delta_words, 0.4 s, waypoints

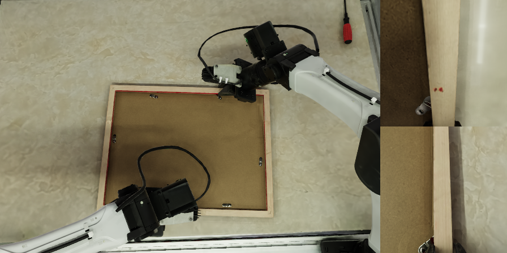R 89 734 292, -58 81 3, 3 -1 100, 18. L -89 735 -22, 0 100 0, -5 0 -100, 17. Camera 758, 0 97 25, 100 0 0

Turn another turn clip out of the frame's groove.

R left 33 down 3 near 8 tipnear 1 ccw 1 tipleft 1 close 2 L left 3 down 16 near 6 tipnear 2 tipleft 1 close 1
